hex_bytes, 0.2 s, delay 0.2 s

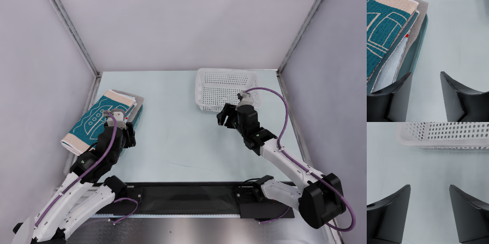R 177 769 488, -23 45 86, 94 34 7, 63. L -241 714 382, 3 43 90, 100 -2 -3, 47. Camera 943, -1 86 51, 100 2 0

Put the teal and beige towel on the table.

82F8BA87290F68D5914C681262080198F7A967C7B2
